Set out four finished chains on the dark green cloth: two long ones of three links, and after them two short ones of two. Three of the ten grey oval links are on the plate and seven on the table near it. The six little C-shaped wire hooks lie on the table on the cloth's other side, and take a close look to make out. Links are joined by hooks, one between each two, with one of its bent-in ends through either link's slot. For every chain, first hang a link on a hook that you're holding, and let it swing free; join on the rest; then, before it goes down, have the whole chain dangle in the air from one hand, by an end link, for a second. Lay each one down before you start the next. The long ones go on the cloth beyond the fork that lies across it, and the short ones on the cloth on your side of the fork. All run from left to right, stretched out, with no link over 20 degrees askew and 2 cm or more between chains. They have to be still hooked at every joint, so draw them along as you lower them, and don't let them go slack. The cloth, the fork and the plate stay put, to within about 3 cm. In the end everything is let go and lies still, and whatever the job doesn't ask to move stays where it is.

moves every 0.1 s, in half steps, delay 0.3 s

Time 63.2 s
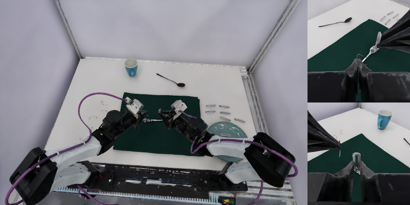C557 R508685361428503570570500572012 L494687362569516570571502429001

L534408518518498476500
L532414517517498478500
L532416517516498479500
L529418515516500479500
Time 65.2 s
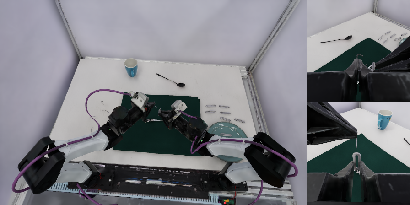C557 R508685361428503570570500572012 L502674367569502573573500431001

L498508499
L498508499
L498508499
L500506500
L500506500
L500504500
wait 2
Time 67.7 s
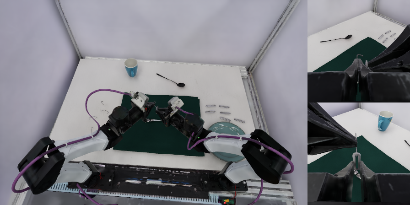C557 R505684364428504569569500572012 L502675367569503573573500431001

R494488508
R495494504
hold
hold
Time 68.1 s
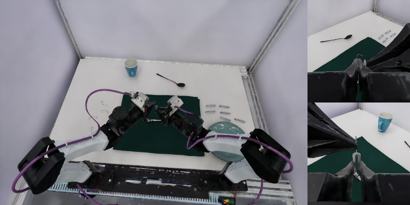C557 R505683364428503569569500572012 L502675367569503573573500431001

hold
R500512500
R500520500
R500528500
R504530498
R505520496
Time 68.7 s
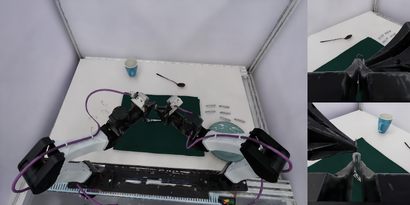C557 R504683365428503569569500572012 L502675367569503573573500431001

R508520493
R509520492500500497516
R509520492498500496516
R510522493498500496514
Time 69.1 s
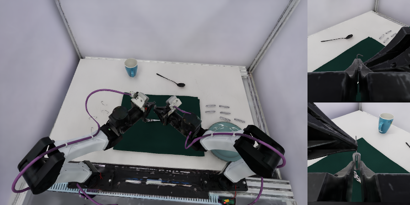C557 R503684366428501569569500572012 L501675367568503573573500432001

R509522492
R508518493
R504510495
hold
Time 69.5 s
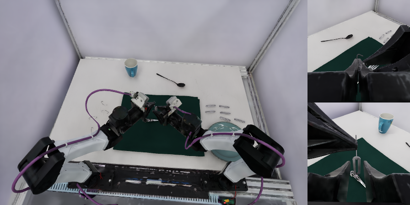C557 R503685365428502569569500572027 L501675367568503573573500432001

R508500493
R515500486
R526500479495494486500
R534494475492486474500
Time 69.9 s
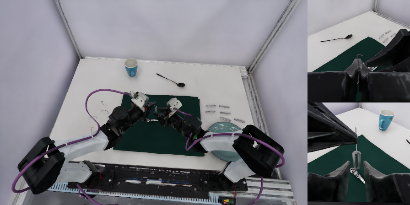C557 R504687364428503569569500572028 L502675367568503573573500432001

R546490479489482462500
R555508487483478452500
R559530492478476443500
R563548490473474439500
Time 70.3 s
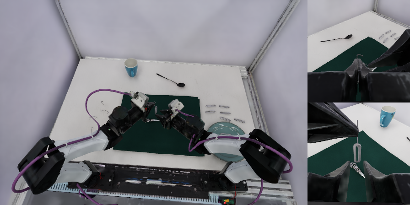C557 R508687362426507567567497574028 L502675367568503573573500432001

R571556489471472438500
R578554489470470440500
R585550494472470441500
R586548495472468444500
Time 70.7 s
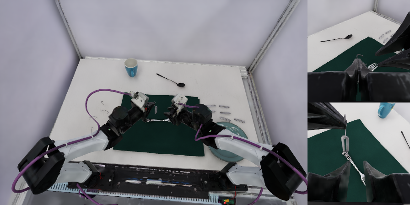C557 R518687364426530560559487580028 L502675367568503573573500432001

R586554495471468445500
R588558494470468447500
R566544485476474459500
R565536487476474462500
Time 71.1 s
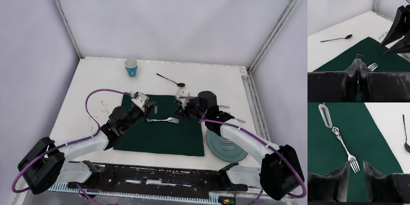C557 R529691368431551551549481585028 L502675367568503573573500432001

R567534491476474462500
R561524496480478467500
R568528499478478466500
R574532496478478463500
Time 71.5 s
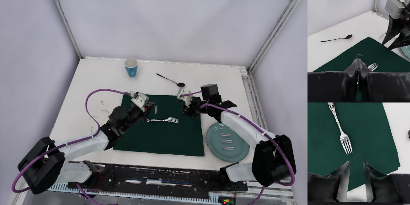C557 R541698371440571538534480592028 L502675367568503573573500432001

R566522499480482467500
R575528504481482463500
R579532502477480460500
R568524499481482466500
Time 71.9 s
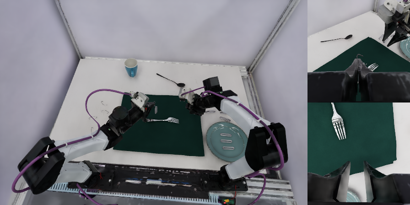C557 R550703375449581528524482595028 L502675367568503573573500432001

R574528501479482462500
R578530499477482458500
R562518497479484464500
R570524500476484462500
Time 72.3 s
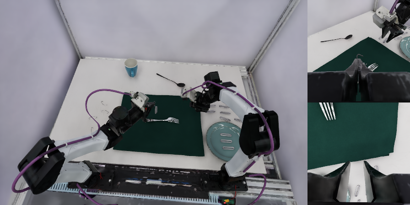C557 R558707379459589521514483598028 L502675367568503573573500432001

R575528497474482458500
R580530503472480451500
R580536500471480448500
R562522487476486459500
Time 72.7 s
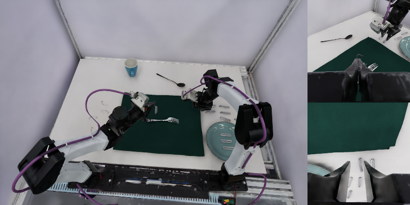C557 R566712383473595514504487599028 L502675367568503573573500432001

R552518481479490472505
R542512481484494481505
R536512485487496488500
R535516487487498490500
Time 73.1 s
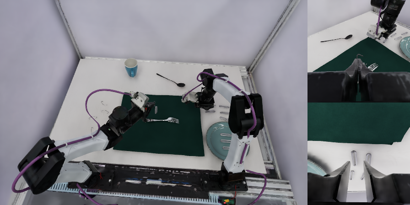C557 R575719388493600505494495600029 L502675367568503573573500432001

R531514489489498492500
R526512489489498494500
R521512488489498494500
R522512487489500494500
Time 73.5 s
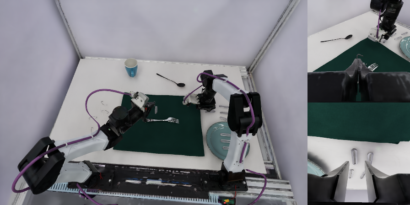C557 R577722388497600503492497600032 L502675367568503573573500432001

R522510487489500494500
R521508486489500494500
R518502483489500494500
R515498484490500497500
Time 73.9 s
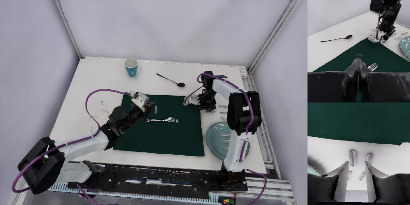C557 R579725389498600503491497600032 L502675367568503573573500432001

R513496482490500497500
R512496481490500497500
R512496481490502497500
R510496480490502497500
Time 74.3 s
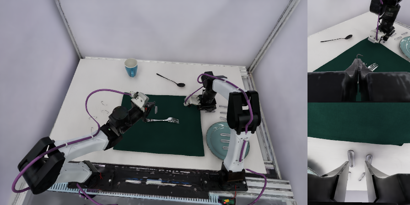C557 R580726389499600503490497599032 L502675367568503573573500432001

R509496482490502497500
R505496484491500498500
R503498490
R500500493
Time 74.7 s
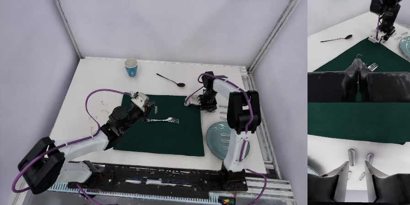C557 R581726389500600501491499600032 L502675367568503573573500432001

hold
hold
hold
hold
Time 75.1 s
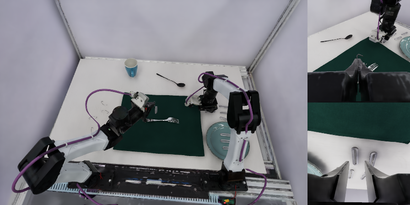C557 R581725388500600498491502600032 L502675367568503573573500432001

hold
R500504500
R497508498
R498512493
R497516490
R497520490
R497524490
R496524495
R496524495
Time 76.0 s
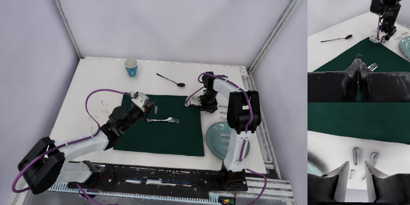C557 R581726387500600498490502600032 L502675367568503573573500432001

R498520496
R496518495
R496514495500500500494
R498514493500500500494
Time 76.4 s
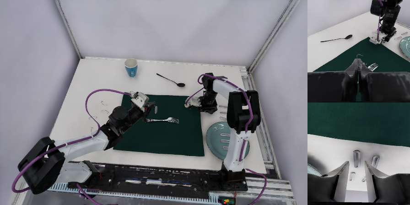C557 R581727387500600498490502600032 L502675367568503573573500432001

R498514493500500500488
R498514493500500500488
R498510496500500500488
R497504500502500501490
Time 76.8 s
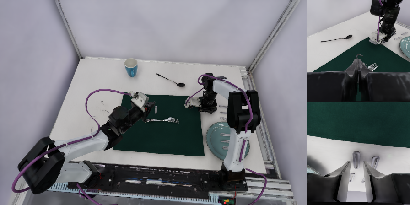C557 R581728387500600498490502600025 L502675367568503573573500432001

R497502498500500500492
R498502496500500500493
R498502496500500500495
R501502496500500500495
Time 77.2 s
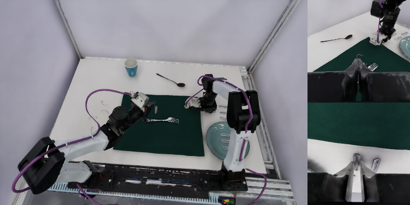C557 R581729387500600498490502600013 L502675367568503573573500432001

R498488496500500500504
R498474496
R493452492503510512500
R489428492508518526500
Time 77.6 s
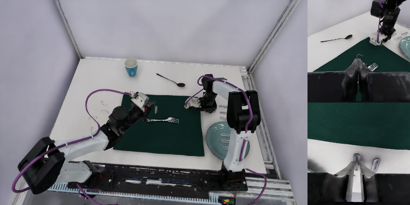C557 R581729387500600499490501600012 L502675367568503573573500432001

R472404487514526538500
R459384484518530546500
R441380473520532550500
R423388462516532552500
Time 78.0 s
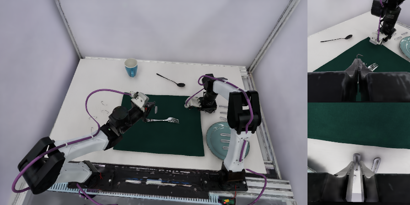C557 R581727386496600499493500600012 L502675367568503573573500432001

R411394452512532554500
R399394454513532555500
R386394452513532555500
R375392453515532556500
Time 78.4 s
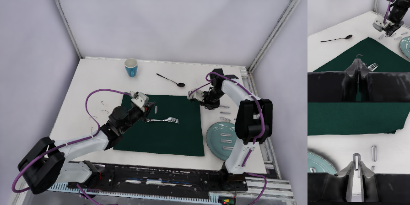C557 R574710382475596512511490599012 L502675367568503573573500432001

R369390458519532557500
R368390463519534557500
R368392465519536557500
R366392471521536558500
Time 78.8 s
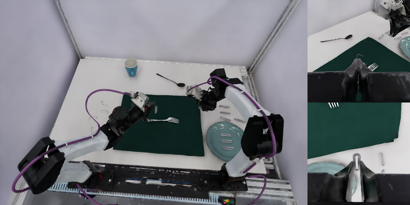C557 R559698373459588522527488596012 L502675367568503573573500432001

R377402480518534556500
R391408488517532553500
R408416498518532546500
R414420505519532544500
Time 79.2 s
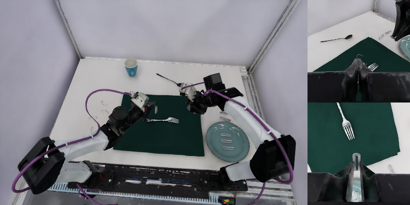C557 R543688366446578533540488591012 L502675367568503573573500432001

R412416504521532546500
R423418509521530541500
R420414512523532545500
R424412518525532547500
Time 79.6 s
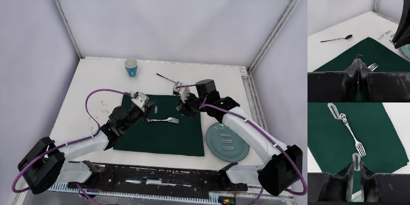C557 R529682361439566543552493585012 L502675367568503573573500432001

R436418519523530545500
R441420525519524537500
R450422533520520530500
R452426534516514525500
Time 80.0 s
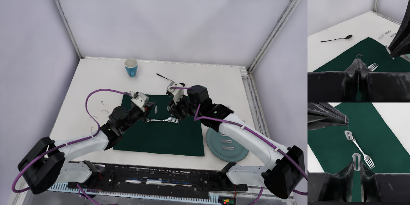C557 R518678359435556552561497579012 L502675367568503573573500432001

R451430531516510522500
R457426530516508519500
R461422528517506520500
R463422525517506520500
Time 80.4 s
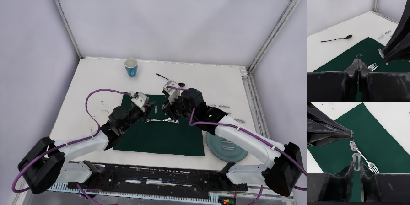C557 R512676360436551558566499575012 L502675367568503573573500432001

R463426525516506519500
R463430522516504519500
R466430522516504519500
R473432519514504518500
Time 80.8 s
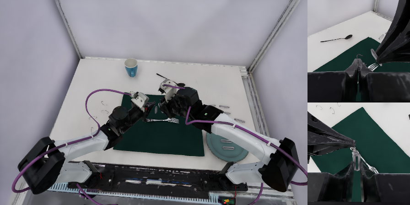C557 R508675362436549559568499574012 L502675367568503573573500432001

R476430519514504518500
R478430519514504518500
R481434516514502518500
R482438514515502516500
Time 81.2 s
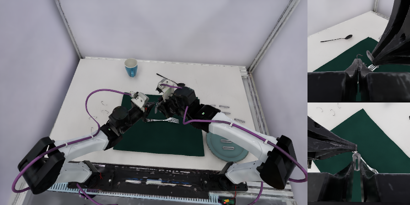C557 R507675362437549560568499573012 L502675367568503573573500432001

R482438514514502515500
R483442512514502515500
R487454510510502513500
R495478506505502506500
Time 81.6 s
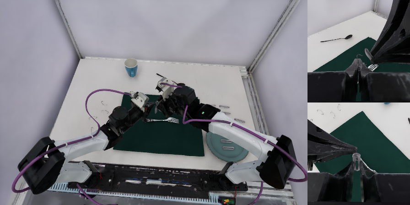C557 R506673363436547561568499573012 L502675367568503573573500432001

R500494500
hold
hold
hold
